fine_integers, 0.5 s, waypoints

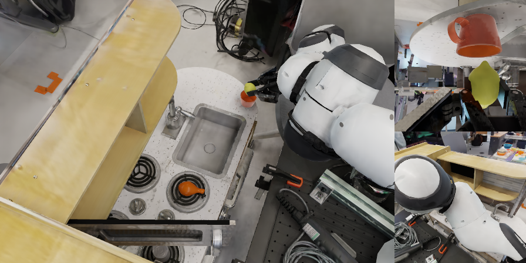R 511 -414 86, 83 27 -50, -30 95 1, 36. Camera 377 313 1044, 21 -45 -87, -91 -42 0
51092,-41365,8585,-3150,20717,1931,3551

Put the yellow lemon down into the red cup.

51374,-41689,6323,-2951,20677,1814,1
